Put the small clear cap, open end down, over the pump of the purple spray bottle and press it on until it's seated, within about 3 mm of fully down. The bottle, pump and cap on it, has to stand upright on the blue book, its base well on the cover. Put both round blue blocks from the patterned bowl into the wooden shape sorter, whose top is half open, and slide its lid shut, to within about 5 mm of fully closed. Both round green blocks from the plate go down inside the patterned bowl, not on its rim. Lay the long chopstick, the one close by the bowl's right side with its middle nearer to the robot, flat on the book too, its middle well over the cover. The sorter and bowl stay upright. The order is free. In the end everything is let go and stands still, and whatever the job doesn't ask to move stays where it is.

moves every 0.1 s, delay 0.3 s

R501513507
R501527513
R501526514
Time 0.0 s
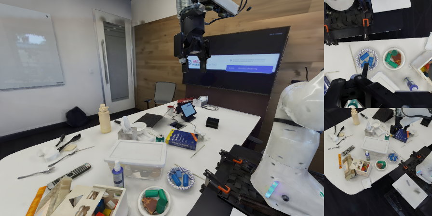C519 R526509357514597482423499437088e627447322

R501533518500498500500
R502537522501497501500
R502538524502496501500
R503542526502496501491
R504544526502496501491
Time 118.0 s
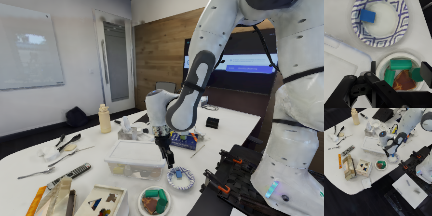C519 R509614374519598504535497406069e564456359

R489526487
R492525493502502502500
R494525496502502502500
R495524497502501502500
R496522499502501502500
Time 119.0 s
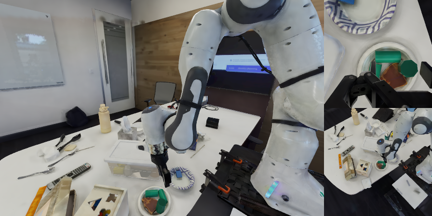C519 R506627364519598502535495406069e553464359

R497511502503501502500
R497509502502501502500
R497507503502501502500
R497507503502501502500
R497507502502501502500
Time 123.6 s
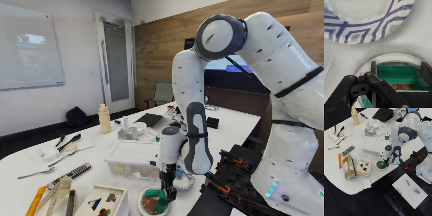C519 R509650365500600501536501407069e538483360

hold
hold
R501499500500499500460
R501499500500499500460
R501499500500499500460
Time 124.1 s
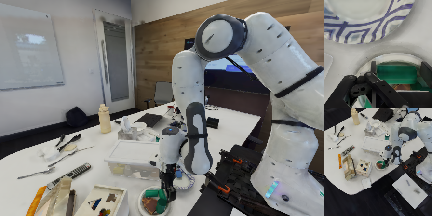C519 R509650365500600501535501407069e538483360

R501499500500499499460
R501499500500499499460
R501499500500499499460
hold
hold
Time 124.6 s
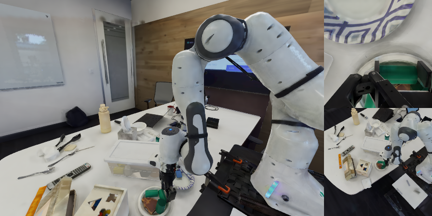C519 R508650365500600501536501407059e538483360

hold
hold
R501490500
R501481500
R501469500
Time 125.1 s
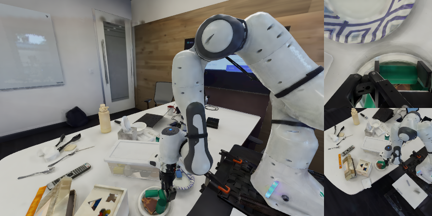C519 R509650365500600501536501407059e539481360

R501459499
R518452498499495500490
R534448499499490500490
R546455508499486500490
R550463517499484500490
R545472522499485500490
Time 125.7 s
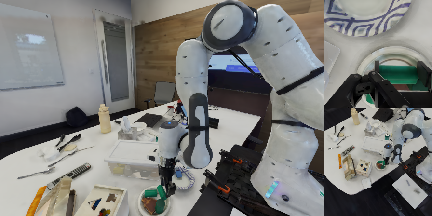C519 R509640365500600501540501408059e544474361

R535480531499485501490
R525486534499486501490
R518490535499487501490
R512493529500489501490
R507498522500491501490
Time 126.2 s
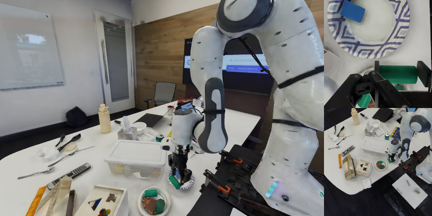C519 R524631374501600500556500417059e555465366

R502502515500493501490
R499505513500494501490
R498507512500495500490
R499509512500496500490
R500511512499496500490
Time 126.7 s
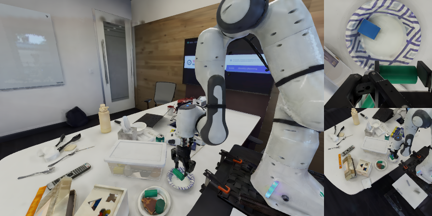C519 R527631382500600500564500423059e559464372

R500511512499496500490
R500511512499496500490
R499510510499497500490
R497508506
R497506502
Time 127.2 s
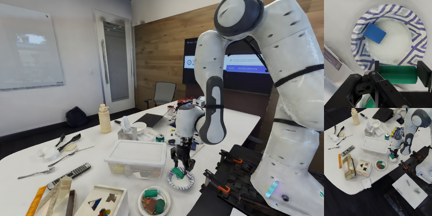C519 R528633386501600501567500426059e559465375

R496505500
R497504500
R497504500
R498503501
R499503501
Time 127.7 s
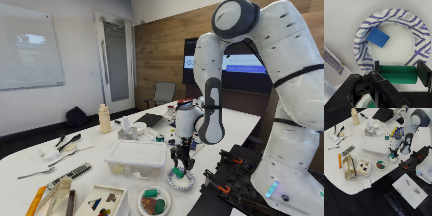C519 R528634387501600500569500427059e559467377

hold
hold
R499500498
R499499498
hold
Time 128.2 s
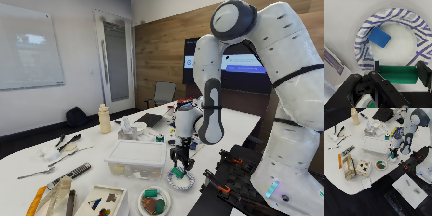C519 R528635388501600500569499428059e559468378

hold
hold
hold
R501510502
R501519505
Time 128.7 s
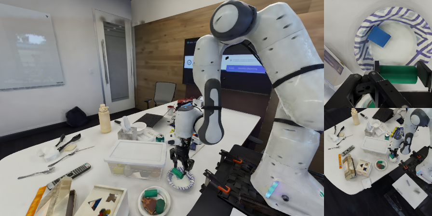C519 R527635388501600500569499427059e558469378

R501521505
R499525504
R498526503
R497524502
R497519502
R497516502
R497514503
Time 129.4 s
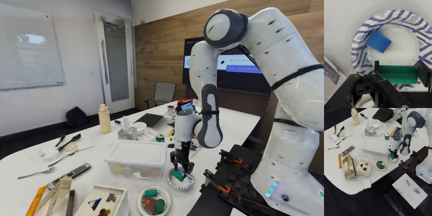C519 R528642388502600499569498427059e554473379

R497512504
R497512504
R498511503
R498511503
R498510503
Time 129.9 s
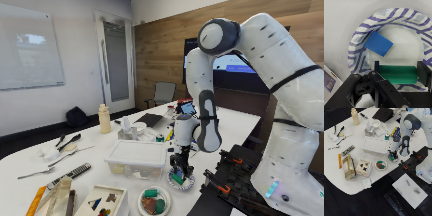C519 R528646388502600499569498428059e550478380

R498508503
R498506504
R498504504
R498502504
R498502503
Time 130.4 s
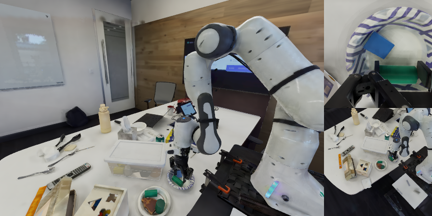C519 R528649388502600499569498428059e548481380

R498501503
R499502502
hold
hold
hold
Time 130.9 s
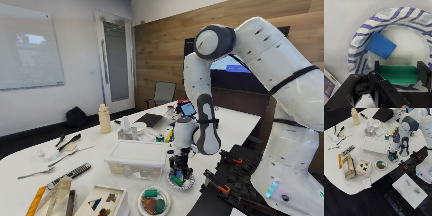C519 R527649389501600500569499428059e547482380

hold
hold
hold
hold
hold
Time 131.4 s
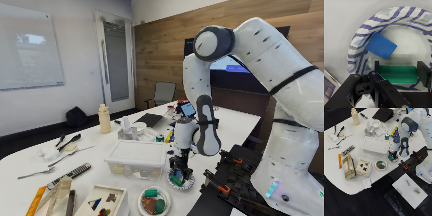C519 R527650389501600500568499427059e546482379

R500499501500499501514
R501499501500499501509
R501499500500500500509
R502499499
R501500498
R501500498
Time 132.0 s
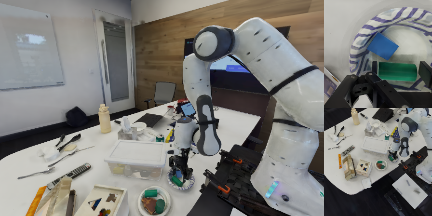C519 R527650389500600500569500428068e546482379

R501500498
R501500498
hold
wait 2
R500491499
R500482499
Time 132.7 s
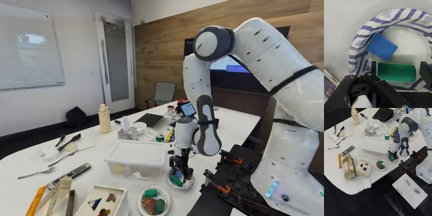C519 R528650389500600500569500428068e547481379

R500467500
R500453501
R505446493501494500500
R510445485501488500500
R511454473501481499500
R507464463501477499500
R495474462501474499506
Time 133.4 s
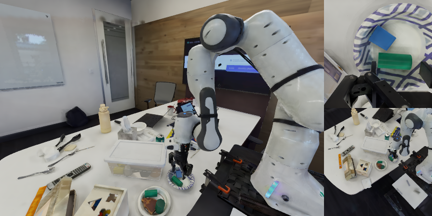C519 R526639387499600500571501430068e553473377

R485482464501473499506
R474487472502473499507
R467490481502473500500
R460492490502472500500
R456494497502472500500
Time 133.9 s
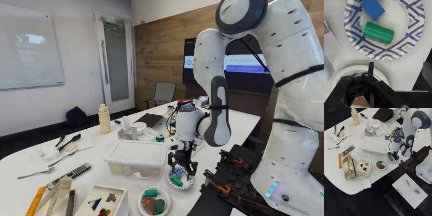C519 R524631372499600498588500453075e558464371

R454495503502473501500
R453497506502473501500
R466501507501481500500
R468503506501482500500
R470505506501484500500
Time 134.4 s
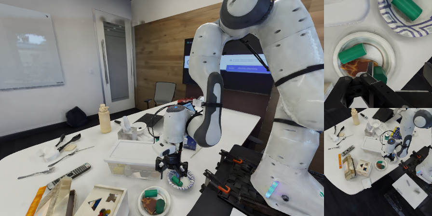C519 R510627366498600499599502484077e559464371

R470505506500484500500
R476504506500488500500
R478506507500491500500
R482508507500494500500
R483509507501495499500
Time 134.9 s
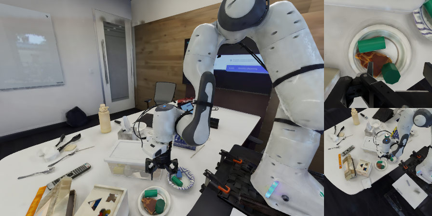C519 R500627366498600500600502504077e558466374

R484508506501495499500
R484508506501496499500
R484507506501496500500
R485507506501496500500
R487507506501496500500
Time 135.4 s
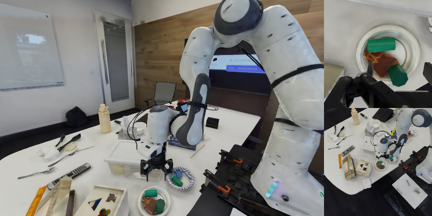C519 R495629366498600499600502510077e556469376

R490506506
R492504506
R493503506
R494502506
R495502505
